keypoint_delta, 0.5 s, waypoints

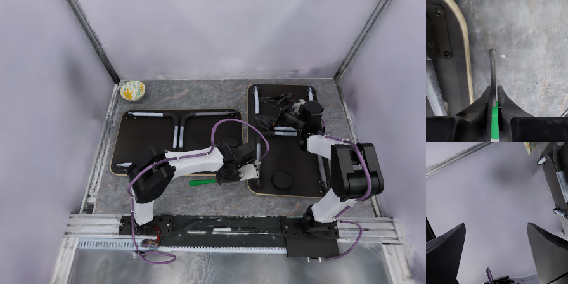R 159 729 540, -74 12 66, -16 92 -35, 73. L 7 905 313, 12 99 5, 8 4 -100, 5. Camera 944, -3 88 47, 100 3 0

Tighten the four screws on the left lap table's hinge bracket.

R500500500500504499501496502 L478439563546484464535495451
